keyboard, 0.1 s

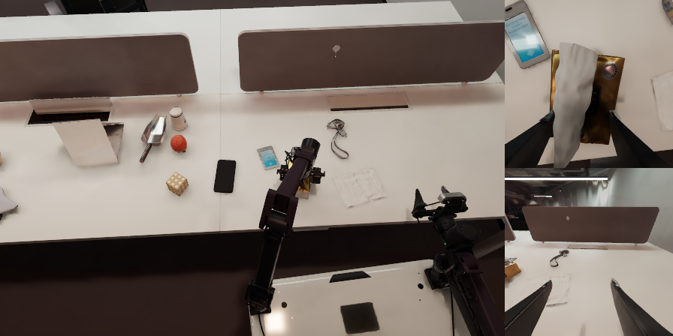R 598 975 509, -10 2 99, 100 1 10, 88. L 173 1077 620, 4 96 28, 99 -1 -11, 76. Camera 1149, 0 85 53, 100 0 0

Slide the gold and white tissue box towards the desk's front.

L> d1 r2 w2 i1 x1
